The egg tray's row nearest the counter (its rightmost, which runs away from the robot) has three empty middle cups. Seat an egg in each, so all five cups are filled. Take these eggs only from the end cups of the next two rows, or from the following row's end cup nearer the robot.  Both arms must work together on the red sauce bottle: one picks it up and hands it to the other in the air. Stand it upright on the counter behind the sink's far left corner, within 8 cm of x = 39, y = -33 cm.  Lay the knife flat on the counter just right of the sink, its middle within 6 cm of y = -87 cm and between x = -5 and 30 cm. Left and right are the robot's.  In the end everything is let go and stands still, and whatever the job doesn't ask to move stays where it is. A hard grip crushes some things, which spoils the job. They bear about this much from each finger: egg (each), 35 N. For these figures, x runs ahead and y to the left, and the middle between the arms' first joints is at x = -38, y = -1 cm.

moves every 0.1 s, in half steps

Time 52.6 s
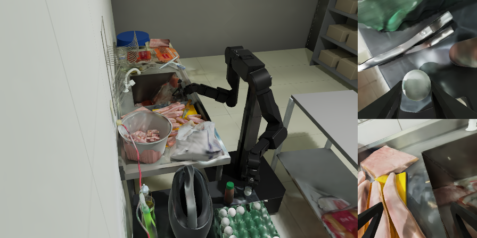C536 R485764692409536481492530595099e600778714 L595812506489592463404500528040e656762576

L504378478494484501500
L492380456493478503500
L483390433491474502500
L467416408493468505500
L462442395495464503500e426466400
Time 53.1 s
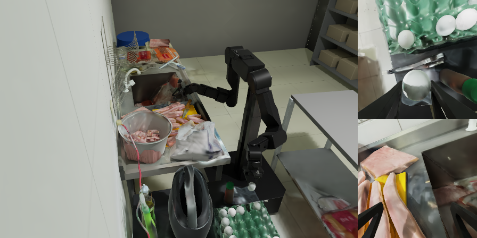C536 R485764692409536481492530595099e600778714 L593788492498591458400499503040e648758562

L471478397500464500500e423460403
L475490399501470494500
L480520425504478499500
L486542444504488499500
L498554469507494497500
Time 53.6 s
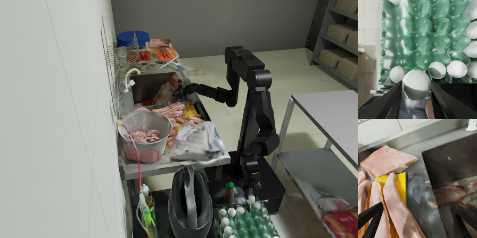C536 R485764692409536481492530595099e600778714 L587788471507590457401500484040e632752547

L498550481507496497500
L497528493
L498514502e501496496
L499506504
hold
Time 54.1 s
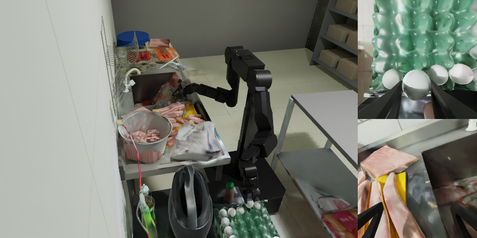C536 R485764692409536481492530595099e600778714 L586792470507591460401500483040e629752546

L505500497
hold
L504502499
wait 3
L502512502
L501522504
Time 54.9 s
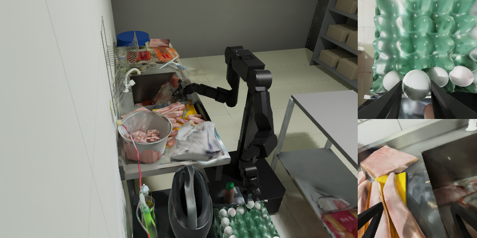C536 R485764692409536481492530595099e600778714 L586793469508591458401501483040e629752546

L502536509
L500546510
L499554514
L502550513
L496536509
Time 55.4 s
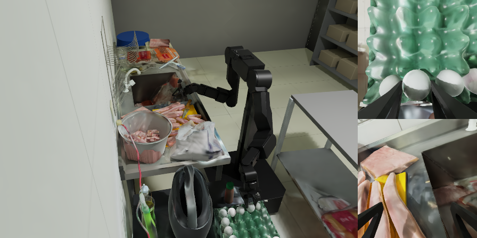C536 R485764692409536481492530595099e600778714 L588801469509590458401503484040e628754548

L492528509
L490522508
L492518509
L490512508
L490510508
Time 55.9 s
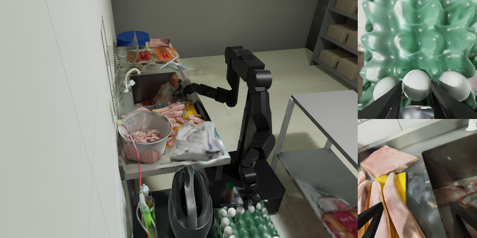C536 R485764692409536481492530595099e600778714 L588804469509590458401503484040e627754549

L490508508
L490508508
L490508508
L493506507
L495506505502500502514
L497504506500500502507
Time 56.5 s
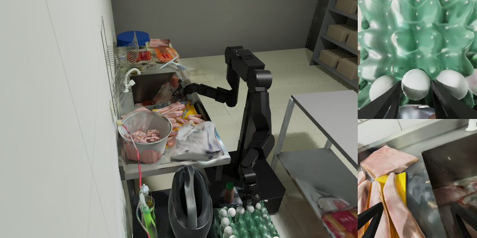C536 R485764692409536481492530595099e600778714 L587805470508591459401501483046e627755549

L499504504
hold
L503494494
L503494496
L503494496
L503484496
L500470498
